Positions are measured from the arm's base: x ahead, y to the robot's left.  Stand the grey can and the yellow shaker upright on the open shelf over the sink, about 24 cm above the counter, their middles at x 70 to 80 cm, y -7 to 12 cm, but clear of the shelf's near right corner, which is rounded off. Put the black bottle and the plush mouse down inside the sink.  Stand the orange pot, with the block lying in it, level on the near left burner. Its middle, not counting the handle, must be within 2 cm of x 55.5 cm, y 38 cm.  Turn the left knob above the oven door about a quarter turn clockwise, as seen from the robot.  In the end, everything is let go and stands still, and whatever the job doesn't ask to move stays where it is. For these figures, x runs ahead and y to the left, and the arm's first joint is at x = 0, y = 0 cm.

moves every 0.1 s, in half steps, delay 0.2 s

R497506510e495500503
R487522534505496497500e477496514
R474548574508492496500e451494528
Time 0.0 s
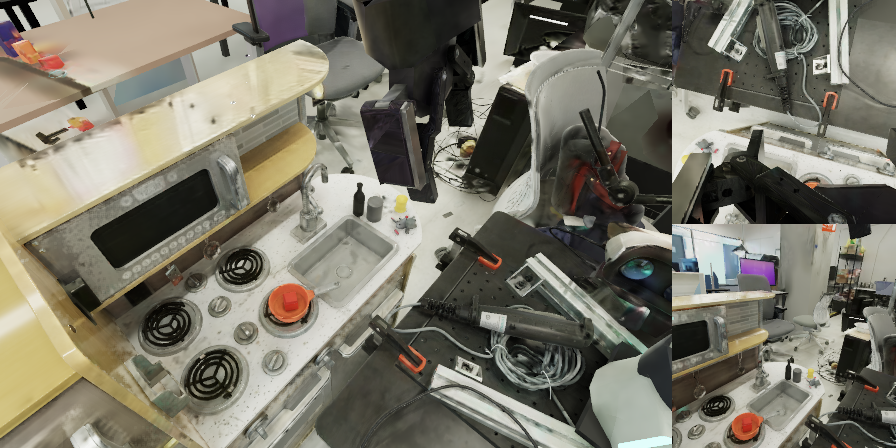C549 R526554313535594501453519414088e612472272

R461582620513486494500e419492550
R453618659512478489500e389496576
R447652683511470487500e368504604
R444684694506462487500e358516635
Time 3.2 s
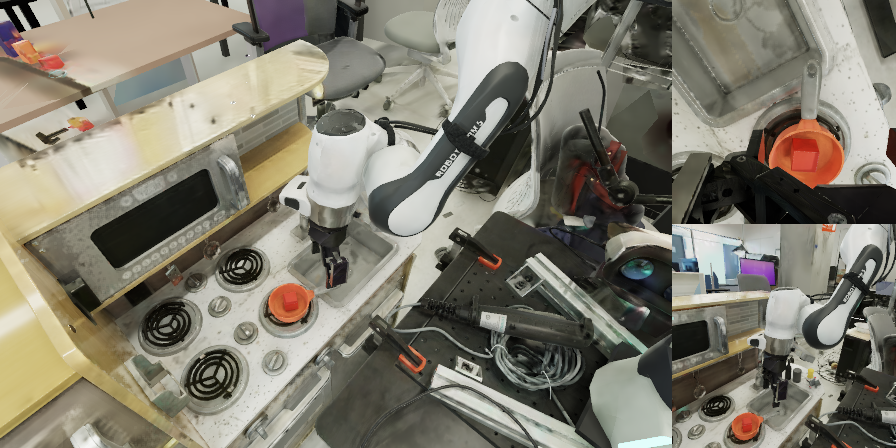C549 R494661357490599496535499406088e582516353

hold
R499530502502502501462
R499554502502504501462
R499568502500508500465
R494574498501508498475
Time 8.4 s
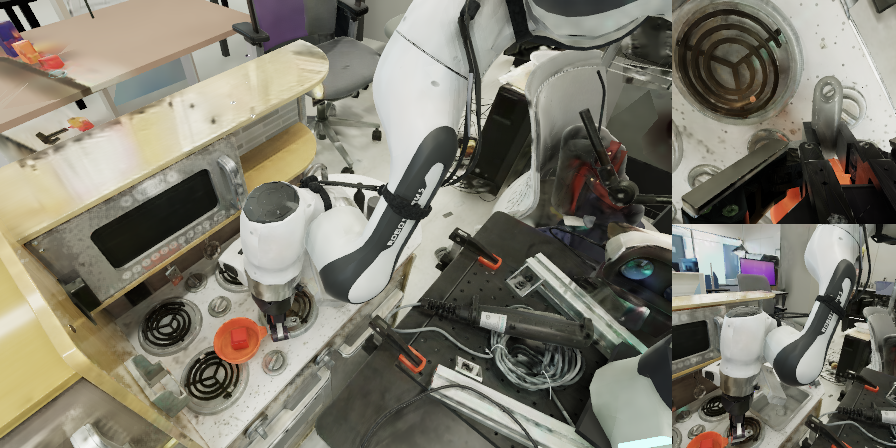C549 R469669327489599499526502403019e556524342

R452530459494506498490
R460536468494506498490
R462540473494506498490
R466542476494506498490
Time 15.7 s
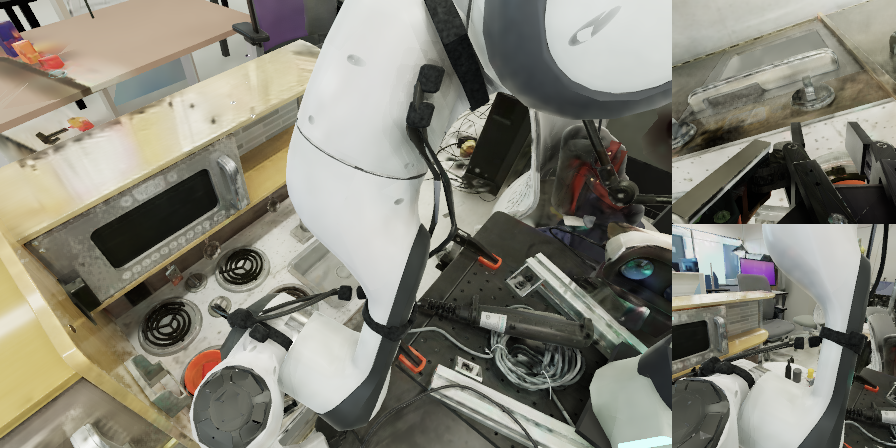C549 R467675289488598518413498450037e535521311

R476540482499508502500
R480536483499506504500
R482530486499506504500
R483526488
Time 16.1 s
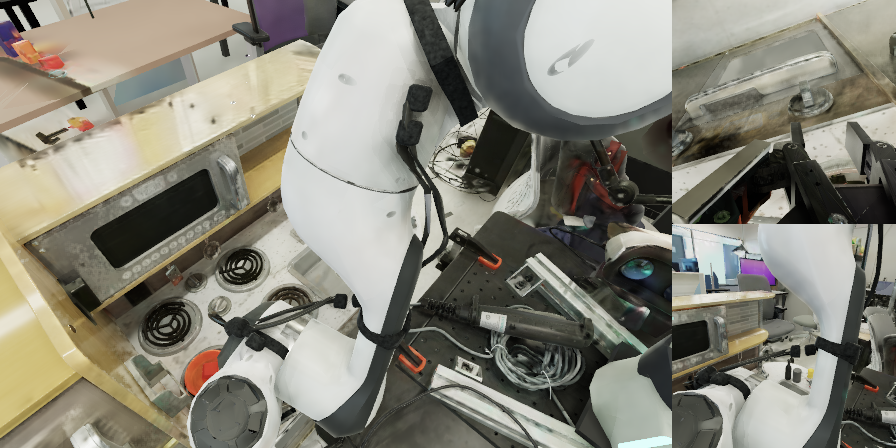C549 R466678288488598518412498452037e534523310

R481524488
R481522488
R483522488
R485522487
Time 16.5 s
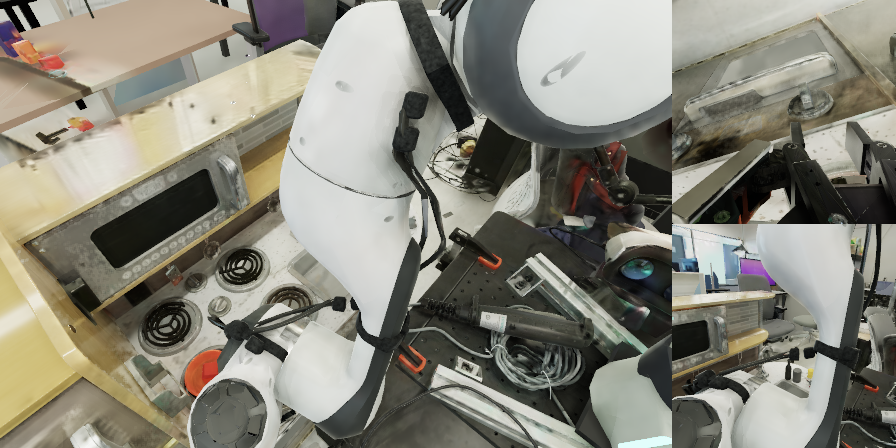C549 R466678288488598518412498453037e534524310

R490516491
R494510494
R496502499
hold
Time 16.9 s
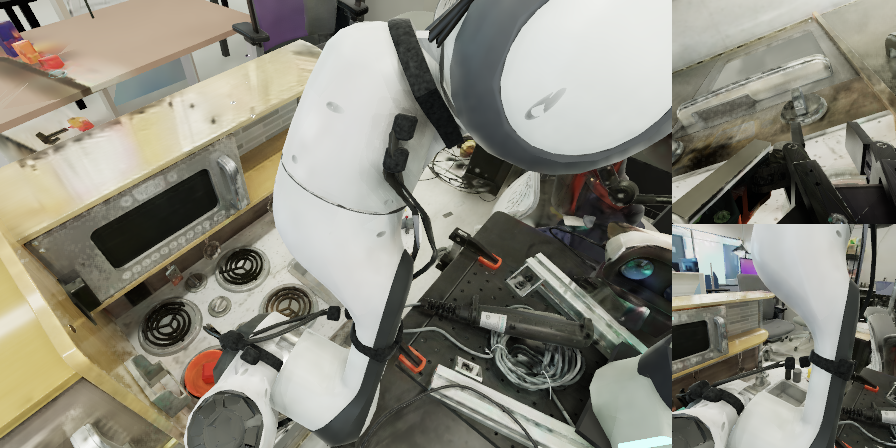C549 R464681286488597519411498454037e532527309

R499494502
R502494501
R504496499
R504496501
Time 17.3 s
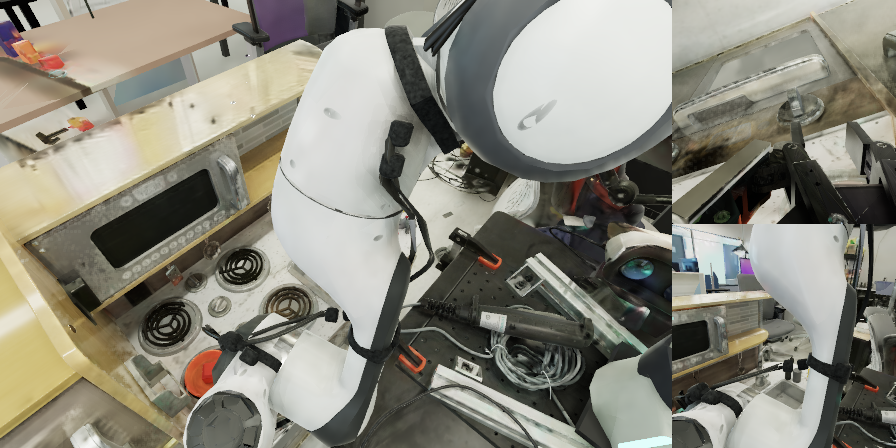C549 R464682286487597518411497454037e532527309

R504496501
R504496501
R504496501
R504496501
R500524500501500498464
R497548497501500498464
R497552497501500498467
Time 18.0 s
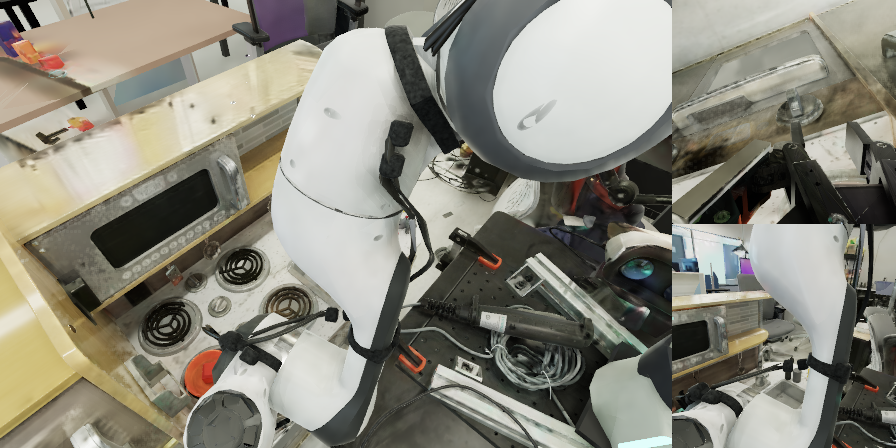C549 R464682286487597518411497454034e532528309

R491566495500500500477
R487568494500500500486
R483564493
R483558493
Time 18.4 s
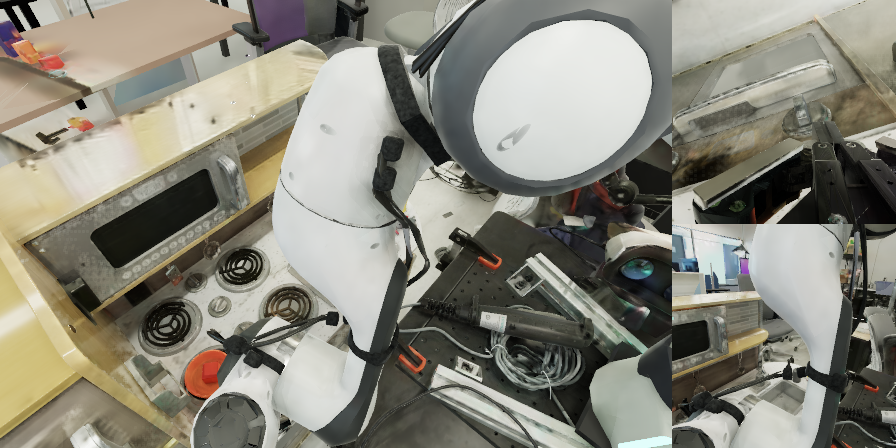C549 R465687287488598518411498454000e531532309

R483550493
R483544494
R485540495
R487536496
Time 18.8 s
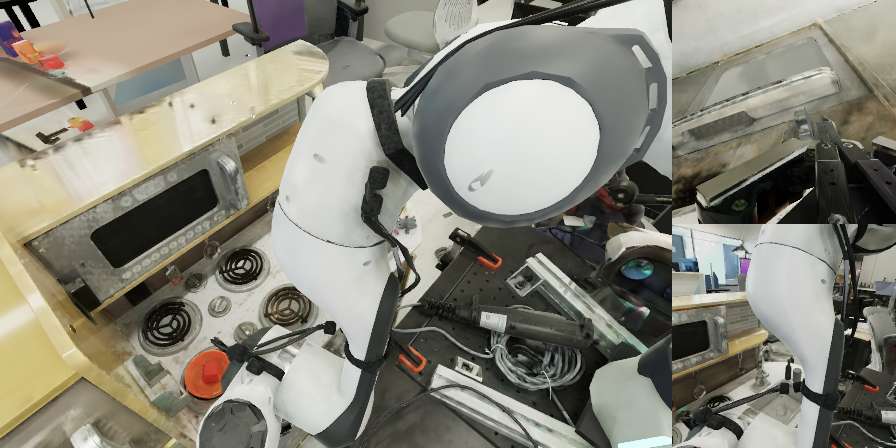C549 R465693287489598517412498453000e530537309

R487536496
R489534494
R489530494
R489524494
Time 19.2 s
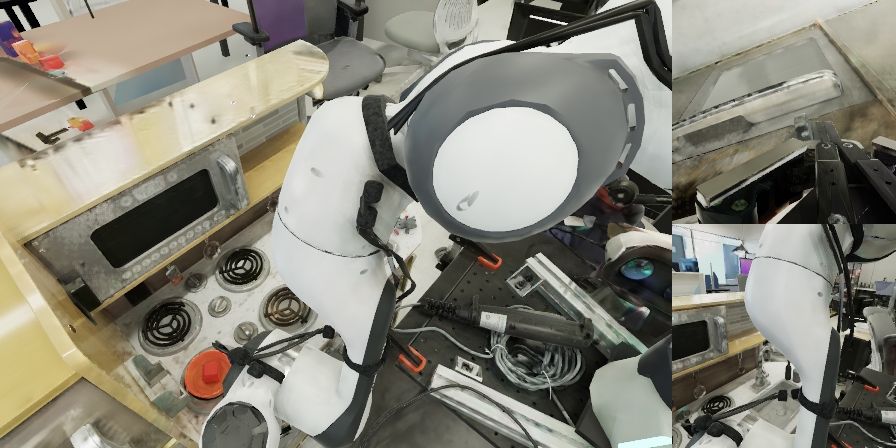C549 R464696287488598517412498453000e529540309

R489518494
R489516494
R489514494
R491514495
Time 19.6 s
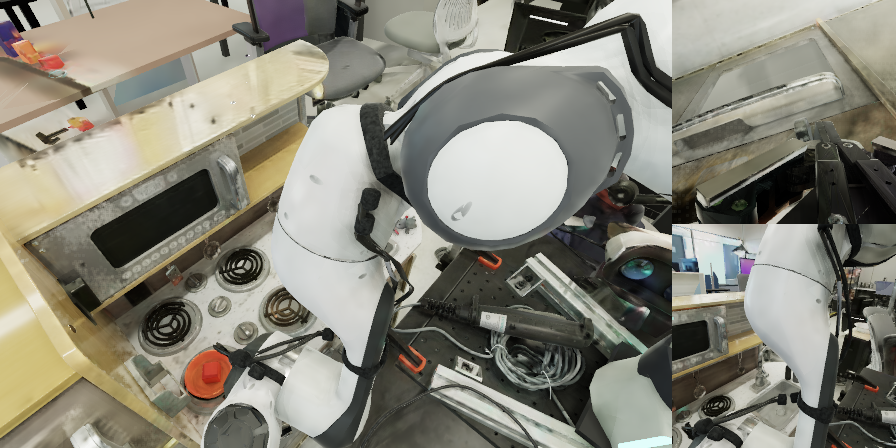C549 R464698287488598517411498454000e529542308

R493510496
R497506497
hold
hold
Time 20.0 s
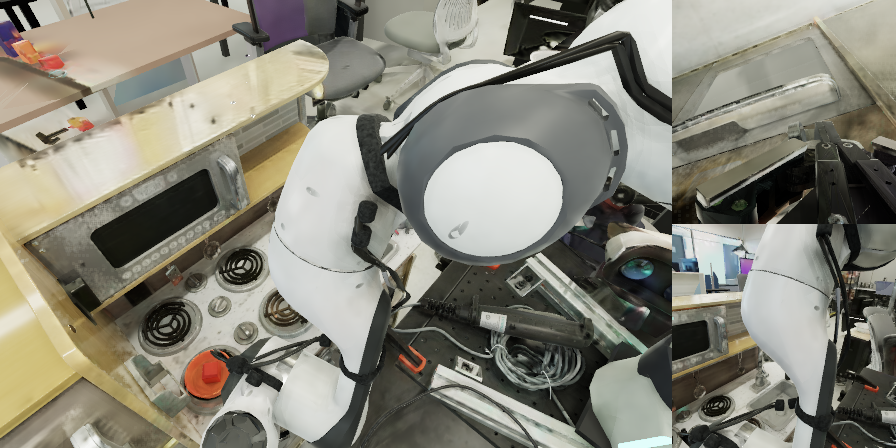C549 R463699286488598518411497454000e528543307

R501498503
R501498503
hold
hold
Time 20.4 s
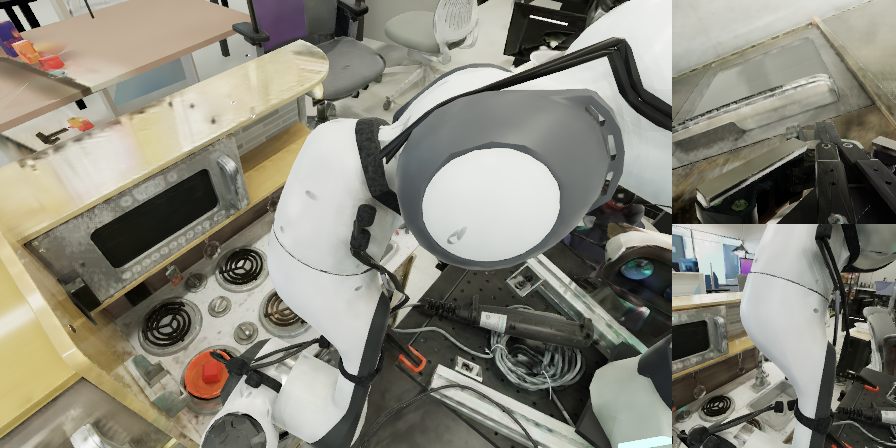C549 R463700286487597518411497454000e528544307

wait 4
R508498507
R515498513
R515498513
R518498514
R521496513
R521494513
R524494516
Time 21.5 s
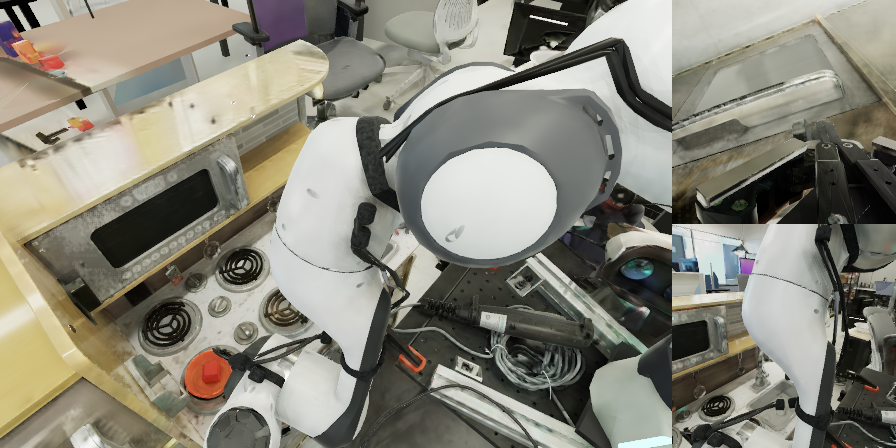C549 R463700288487597518412497453000e528544308

R525492519
R525492519
R522490516
R521490513
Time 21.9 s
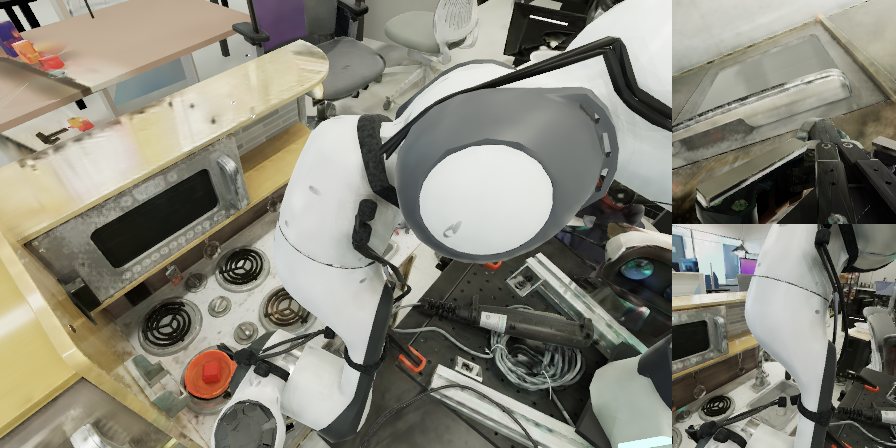C549 R465701290487598518412496453000e528544309

R518488510
R517490507
R515490507
R515490507
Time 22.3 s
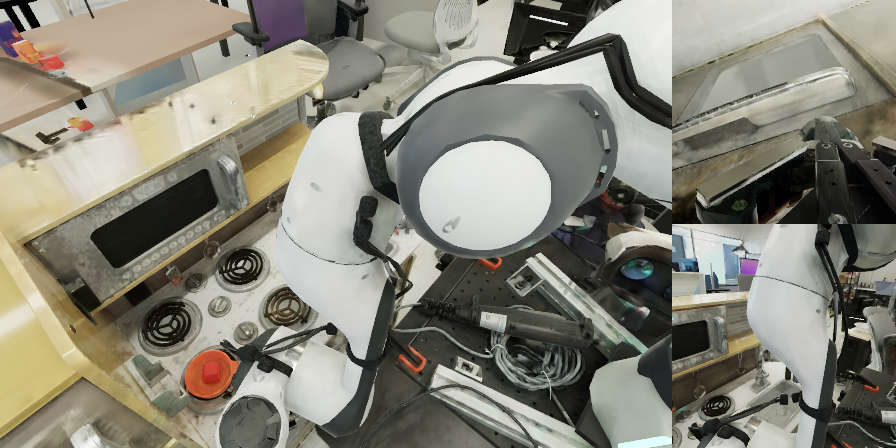C549 R465701290487598518412497453000e529543309

R513490506
R508490502
R502492501
R499494497
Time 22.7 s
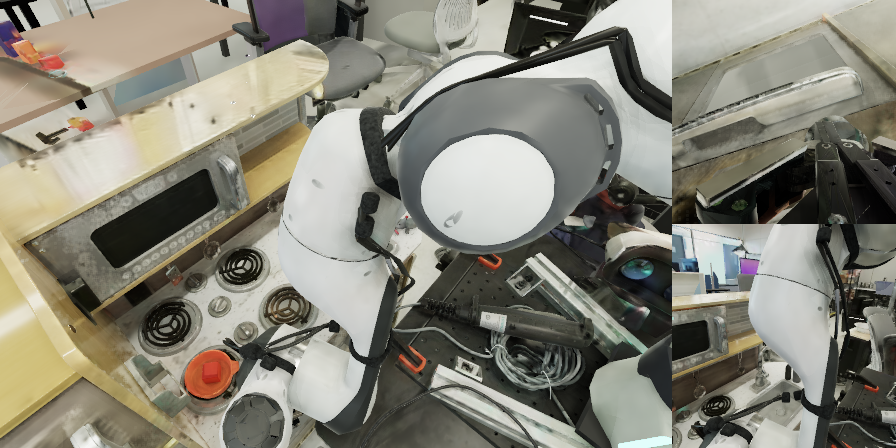C549 R467700291488598518411497454000e529542310

hold
hold
R499502497
R499502497
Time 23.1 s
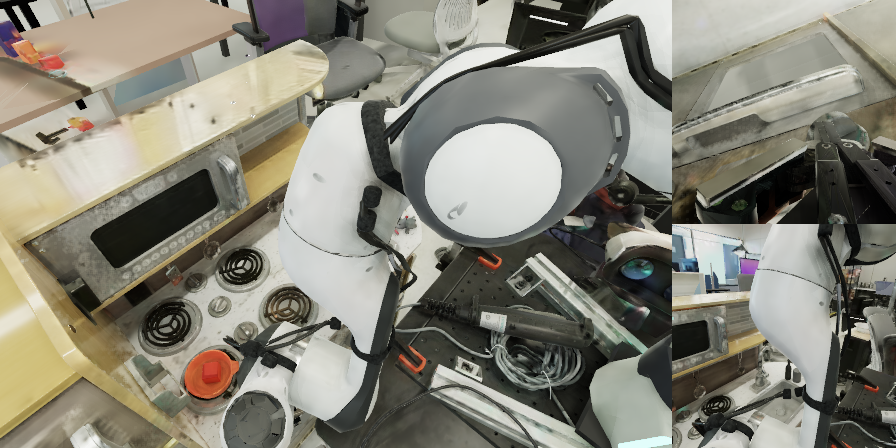C549 R468699291488598518411497454000e529541310

R499502497
R499502497
R499502497
R499502497
R498504499
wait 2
R498510499
R498516499
R498522499
R497520501
R496518501
R492514504
R491512503
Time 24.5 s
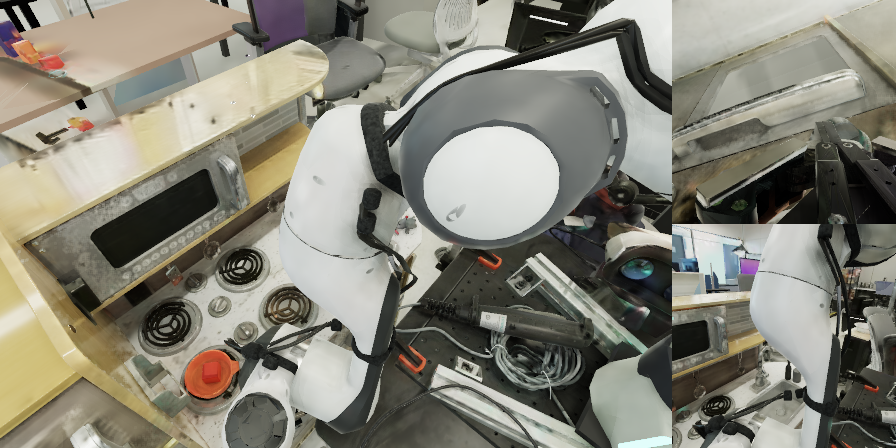C549 R469700291488598518411498454000e529542310

R491512503
R491512503
R492512504
R495510503
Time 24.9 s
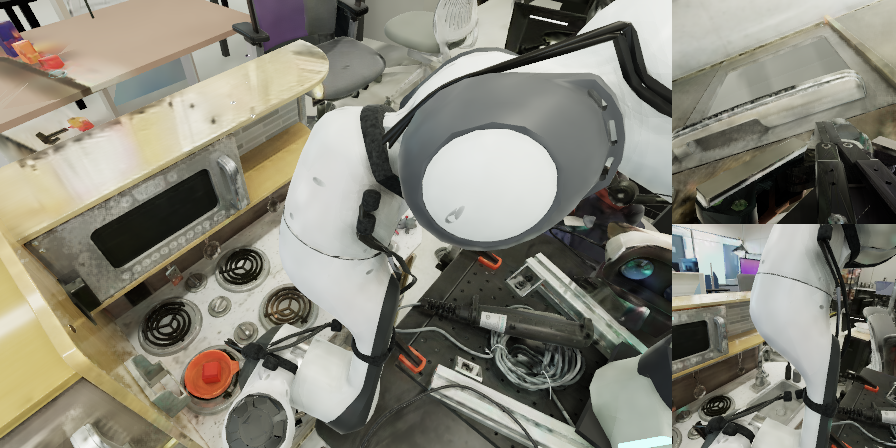C549 R468701291488598518411497454000e529542310

R497506501
R497504501
R499504502
R499504502
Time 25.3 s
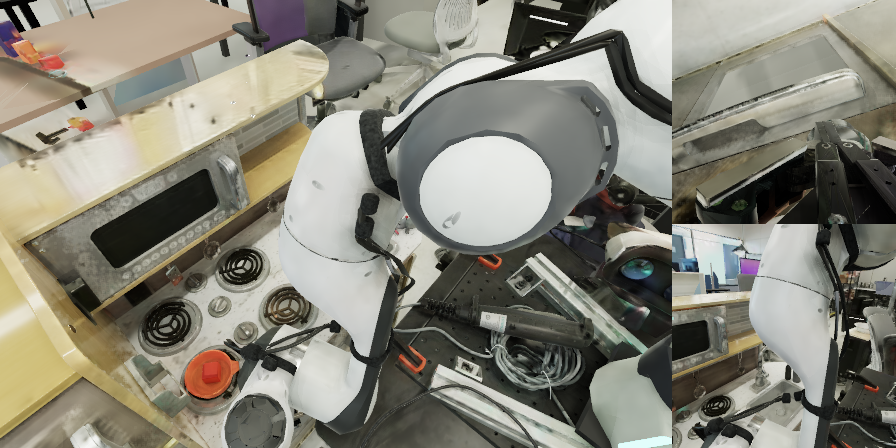C549 R467701291488598518411497454000e529543310

R501504503
R501504503
R501504503
R501504503
R501504503
R501504503
R501504503
R497494497
R494484494
R487468483
R481450475
R486418472
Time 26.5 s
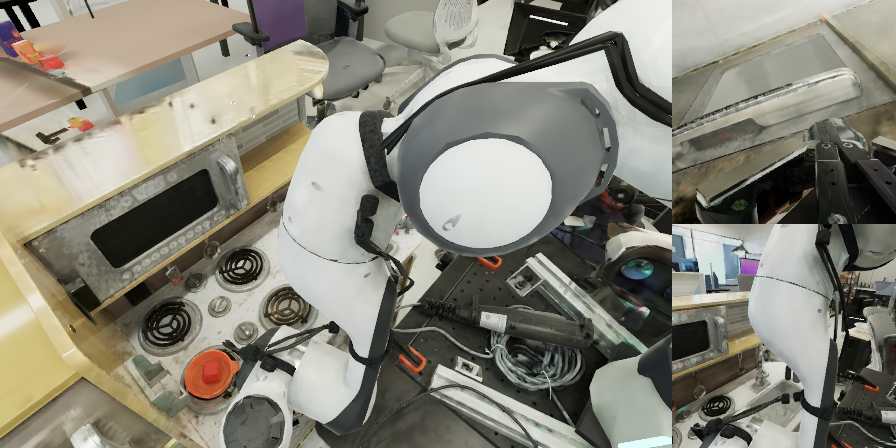C549 R466701291487598518411497454000e529543309

R492388479
R508362494502500494500
R526344510503500490500
R545336529504500487500
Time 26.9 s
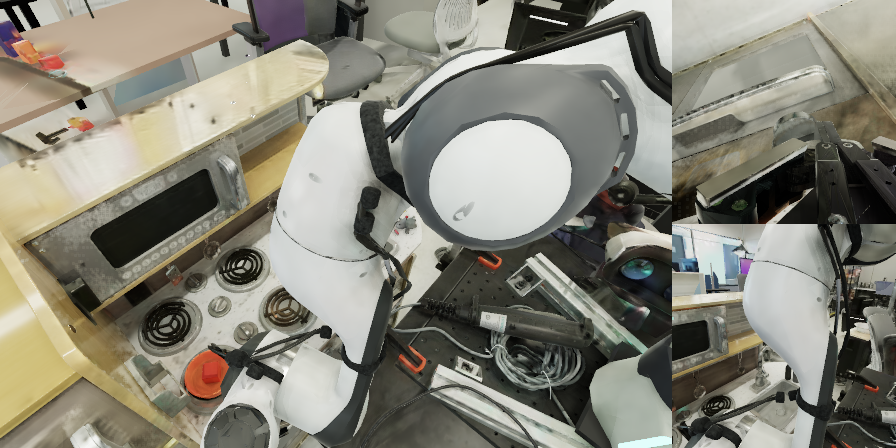C549 R461693286485597518411495455000e530537309

R551372531502498486500
R558370542503500484500
R552404536502500486500
R547430524502498488500
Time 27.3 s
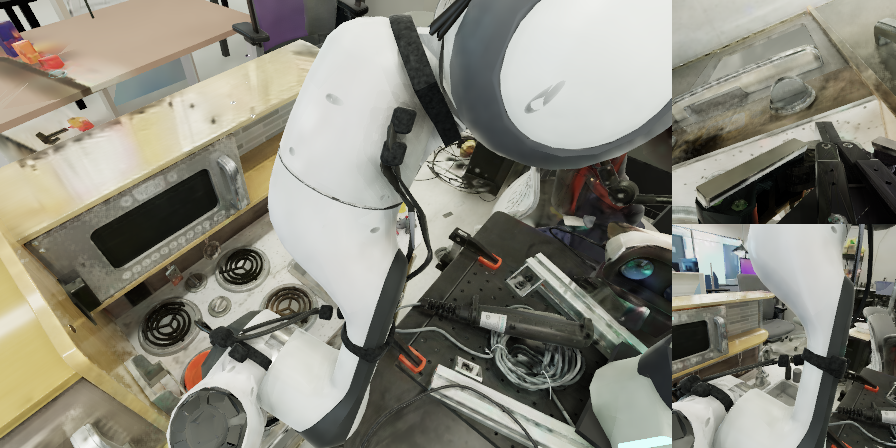C549 R461676289488597520410498456000e534525310

R543454510501496492500
R540472500499496491500
R536478499499496491500
R532476500498498493500
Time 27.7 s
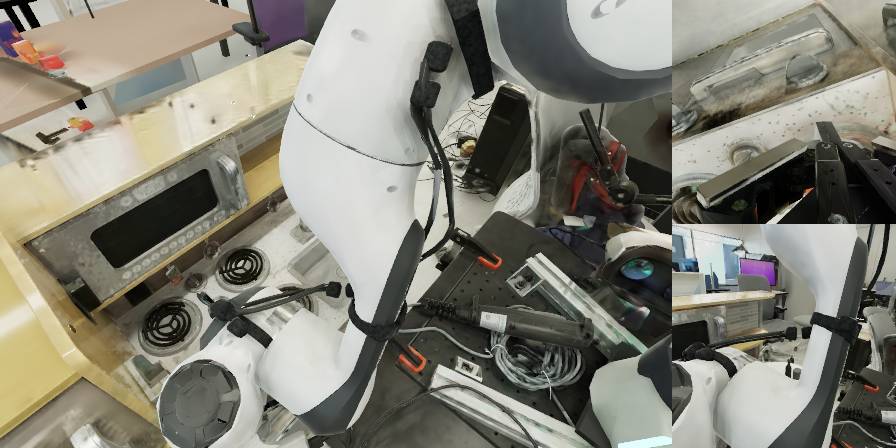C549 R463670292490597521410500456000e537518311

R525476502499498496500
R518480504
R511486504
R504496499
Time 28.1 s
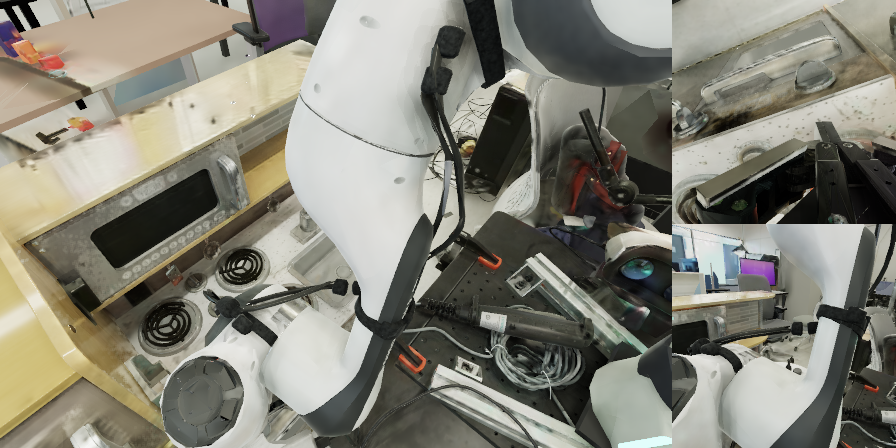C549 R467668292492598521410502456000e538516312

R501502498
R497506497
R494506498
R494506498
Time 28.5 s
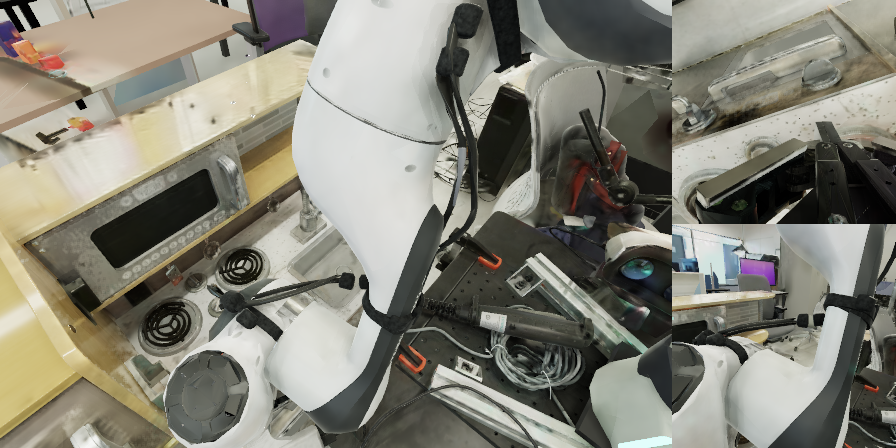C549 R468666292493598521411503455000e539514312

R494506498
R494506498
R494506498
R494506498
R494506498
R494506500e497508503
R496506507499500497500e498506506
R498506520e501506509
R502504534496498494500e504502514
R504504552496496494500e508500520
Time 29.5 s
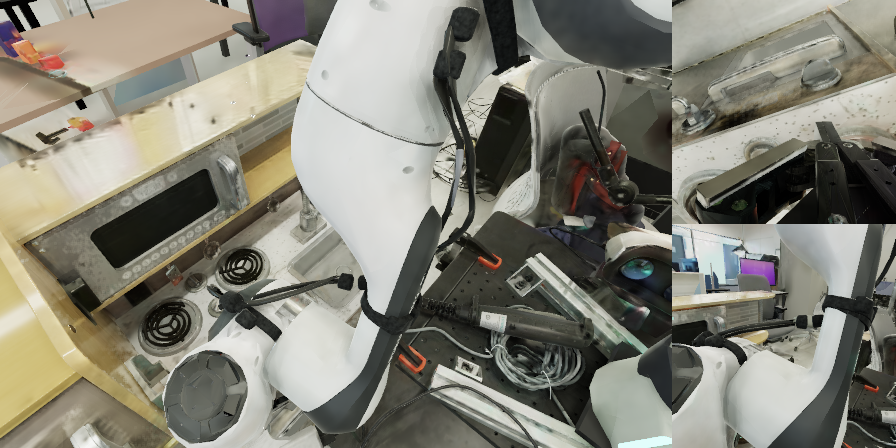C549 R467667292493598521410503456000e539515312

R506502567494496492500e513498525
R508502578492496493500e515496530
R508500585489496494500e519496533
R510498594487494496500e521494534
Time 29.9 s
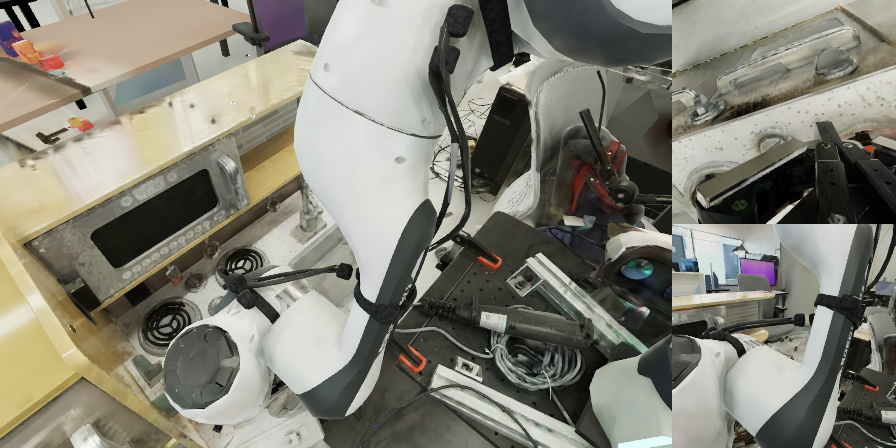C549 R468668301498598520411507455000e540515315

R511496602486494498500e524492535
R512492613486492498500e526490536
R515488623487492500500e530488537
R517484631489492503500e532486538
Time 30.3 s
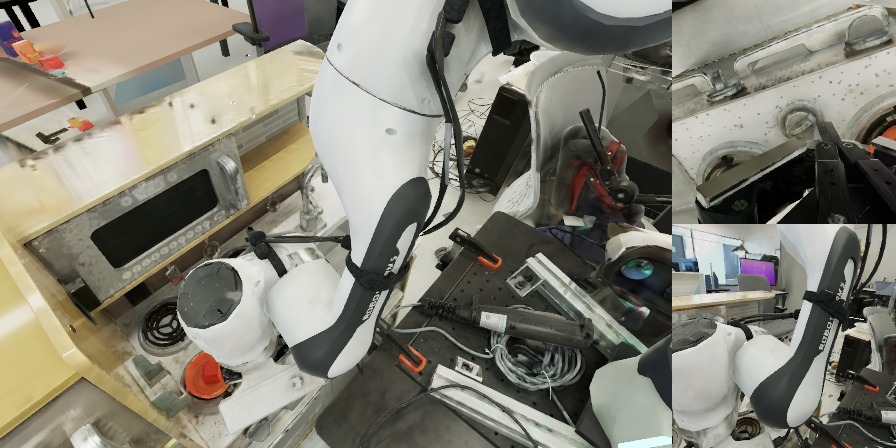C549 R470669316502599513412508454000e543515320

R522480640490492505500e535482536
R526476647491494508500e537480535
R533472653495494509500e540480534
R538468657496494511500e541478534
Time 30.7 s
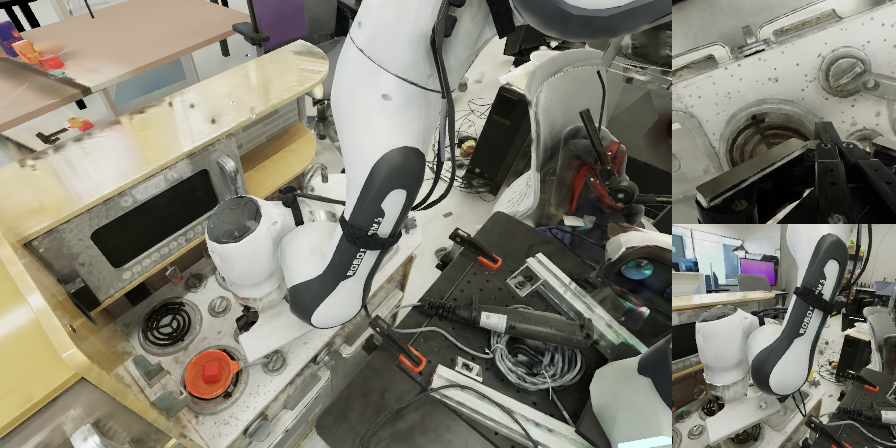C549 R474669336502600507413505451000e547515326

R545466661498492512500e542478532
R550464663500492513500e543478531
R558464666504492514500e543480529
R565462664506494513500e543480529
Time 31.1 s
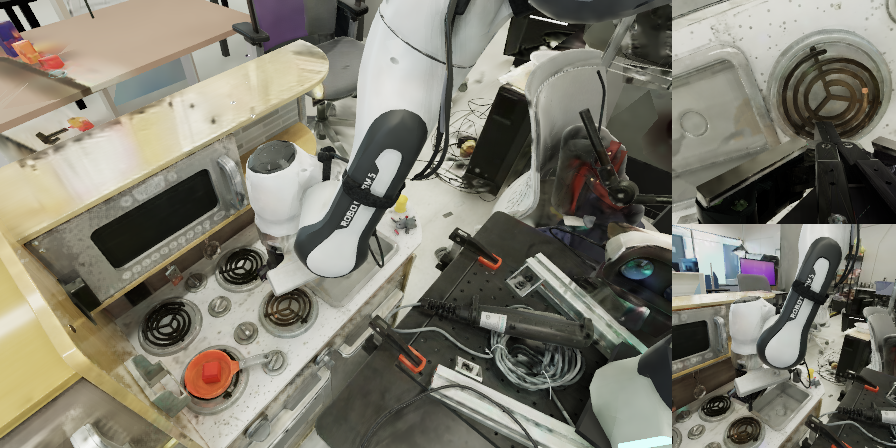C549 R480666361497600504414500450000e552514332

R572460662508494513500e542480526
R577458657511494512500e543480524
R581456652513494511500e541480522
R584456643516496509500e540480519
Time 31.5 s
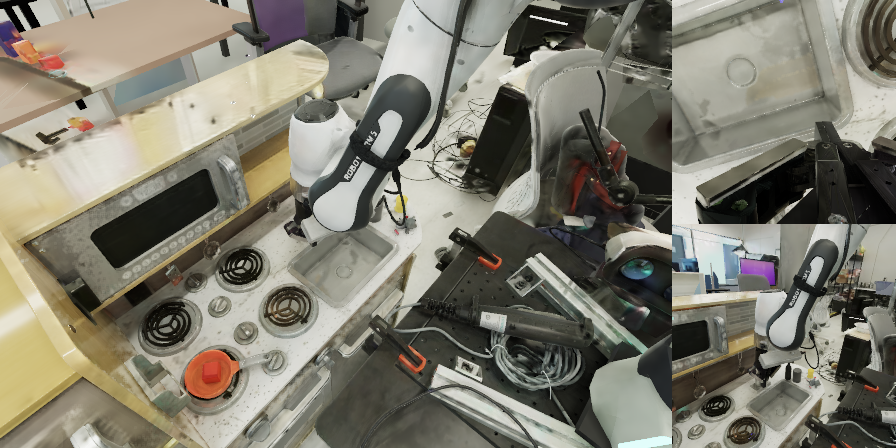C549 R492663388491599507415496448000e558513338

R585456633517496507500e539480517
R585458622517496507500e536482514
R583458609515496505500e532482510
R578460597515496505500e529482509
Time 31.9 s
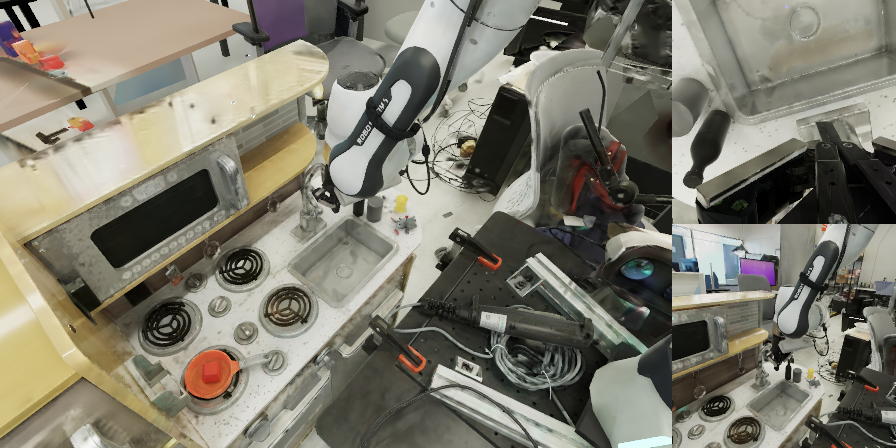C549 R503659406488598513415497447000e563512341

R568462583513496504500e527484507
R558464567512498502500e524484504
R546468553510498501500e518484502
R533472536508498501500e513486498
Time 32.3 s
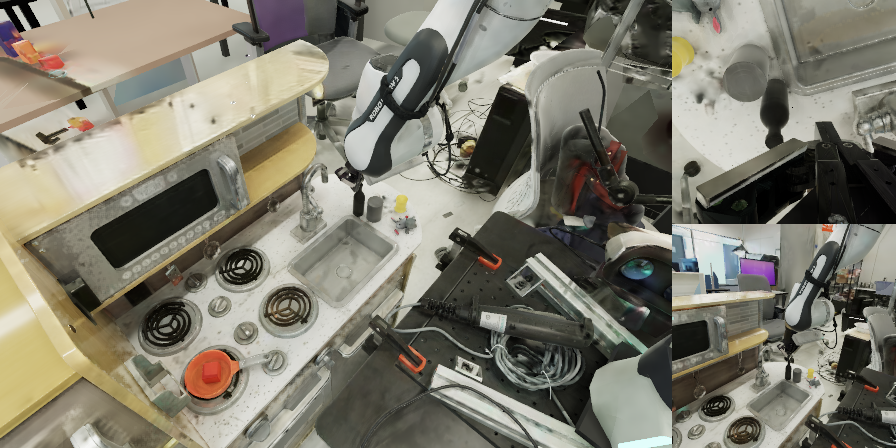C549 R515656420487597518416499446000e567512343

R520476523508498502500e509486497
R510480514506498502500
R508480509
R508482509
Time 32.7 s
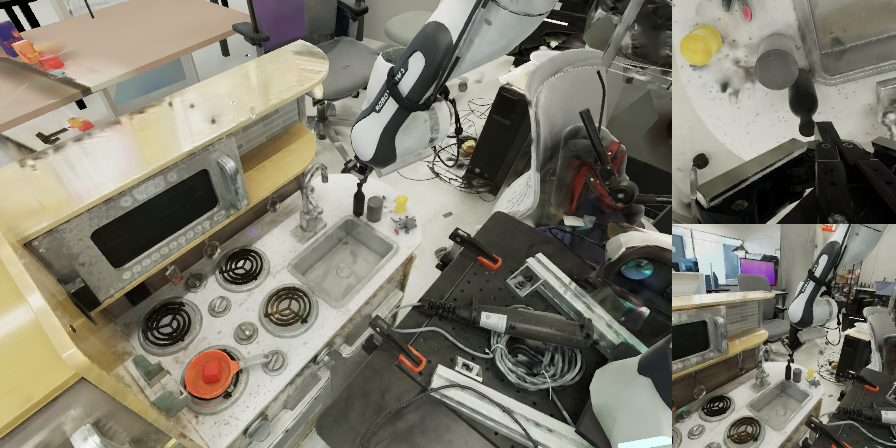C549 R517655423487597520416500446000e568511343

R508482509
R508482509
R508484507
R508486502
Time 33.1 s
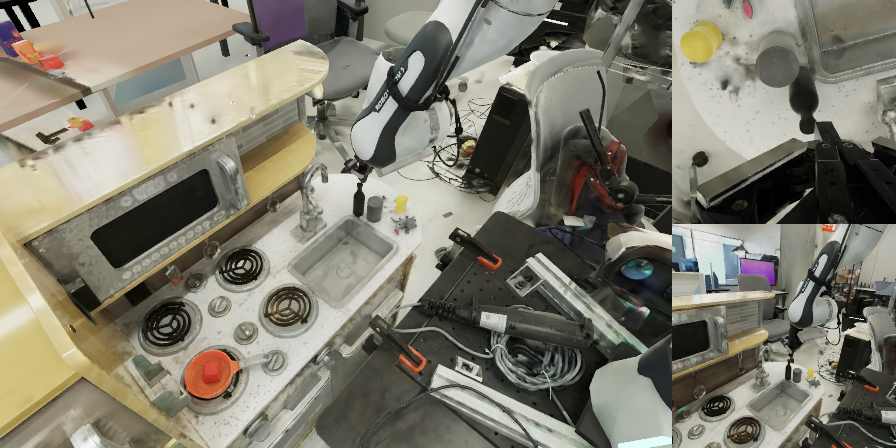C549 R517654424486597521416500445000e568511343

R508492496
R506496494
R504500493
R501502496
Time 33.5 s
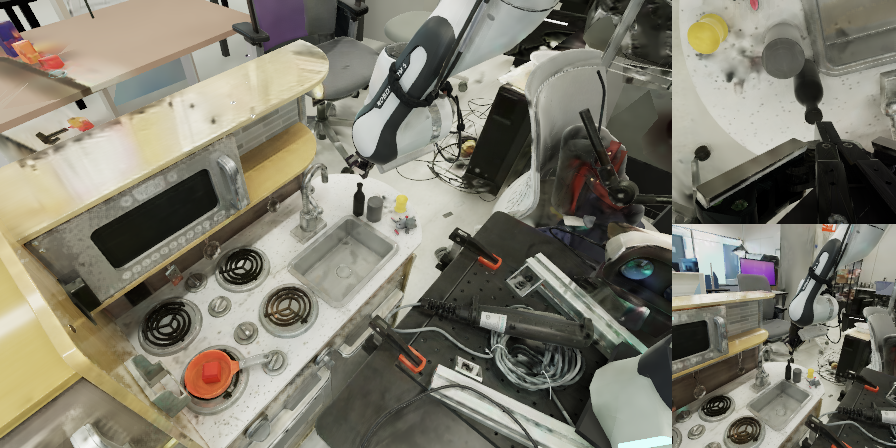C549 R518653424486597522416500445000e568510343

hold
hold
hold
hold
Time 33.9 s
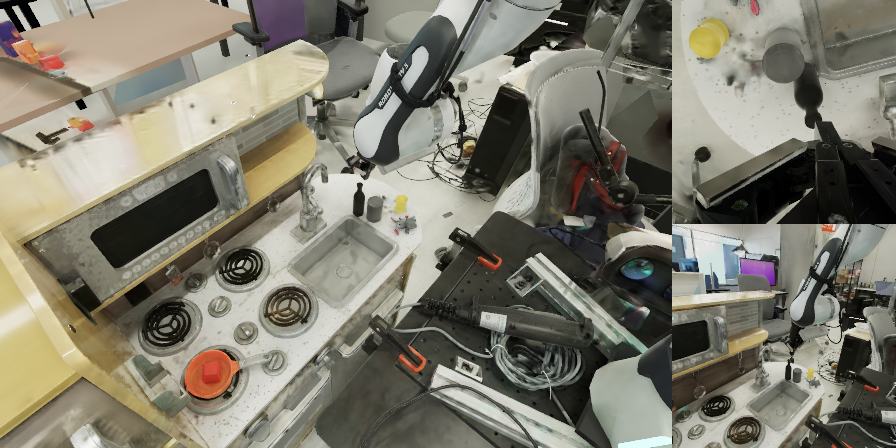C549 R518653424486597521416500445000e568510343

R495522509500500500540
R493540515500500500540
R492550518500500500540
R489560522501500503535
R486560525501500503526
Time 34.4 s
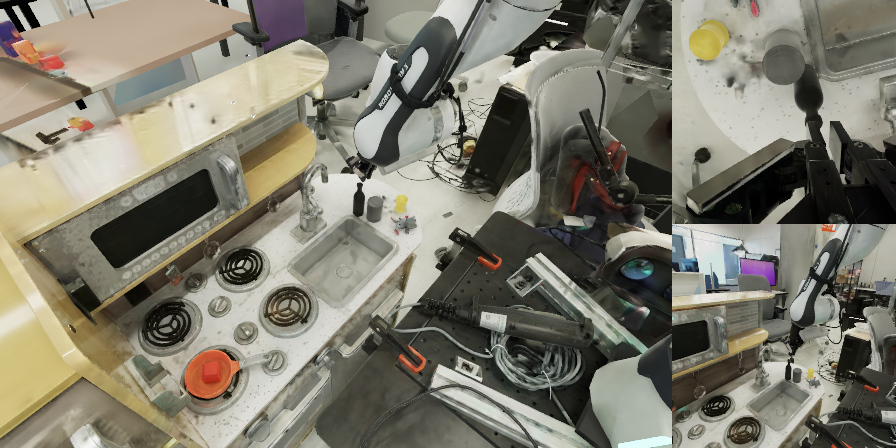C549 R519654423487597521416500445022e568511343

R483556526501500503517
R482550524501500503508
R480542523
R481538521
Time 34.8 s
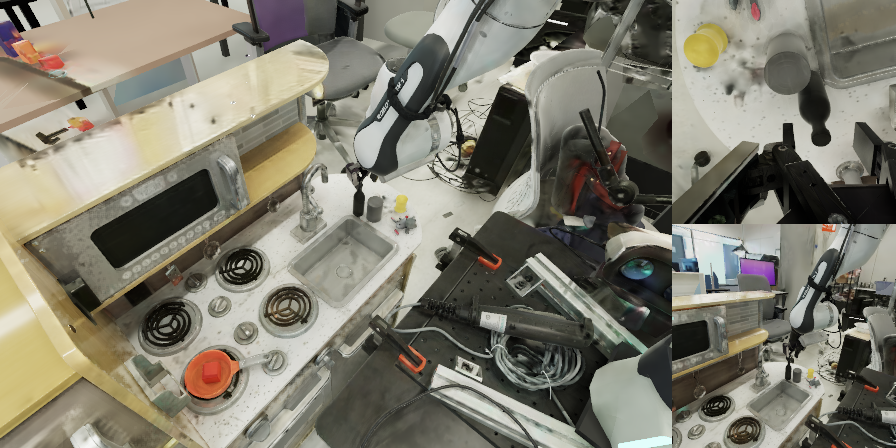C549 R519660425487597521416500445048e567515345

R481536519
R483536520
R484534518
R484530516
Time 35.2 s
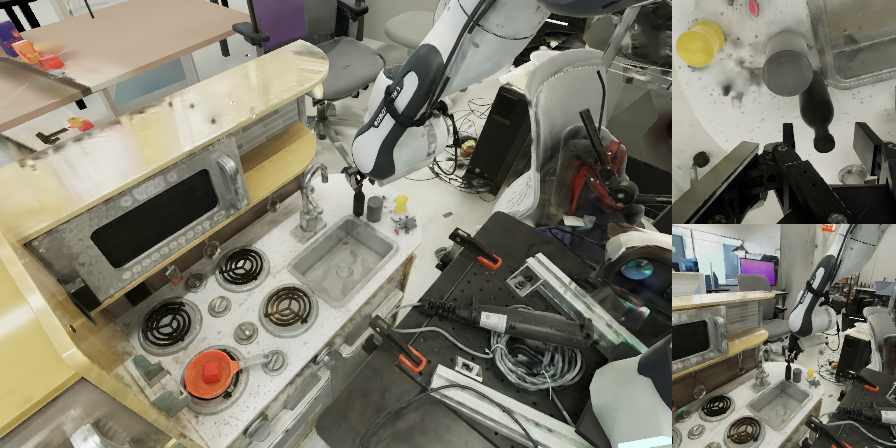C549 R518663426487597521416500445048e566518347

R485524514
R486520512
R487518513
R489516509
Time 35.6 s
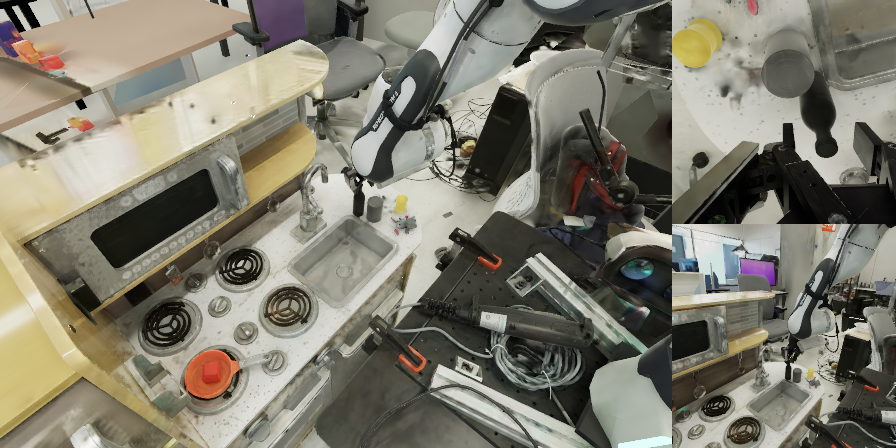C549 R517665426486597522416500445048e566520347

R493514508
R496508505
hold
hold
